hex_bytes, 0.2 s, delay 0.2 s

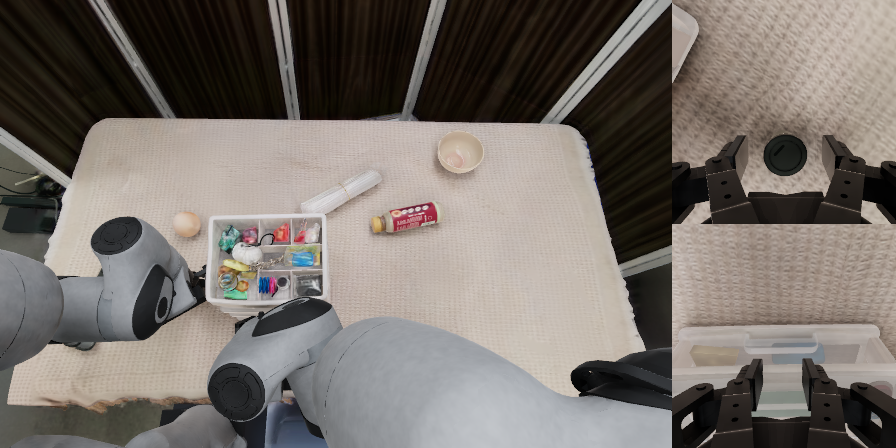R -125 759 95, -3 93 37, -100 -2 -2, 30. L -327 813 148, -3 100 -9, -84 -7 -54, 54. Camera 842, -1 93 37, 100 1 0

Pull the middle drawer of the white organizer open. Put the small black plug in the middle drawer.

7FE80780380080080026780E7F97F38038077FDE15
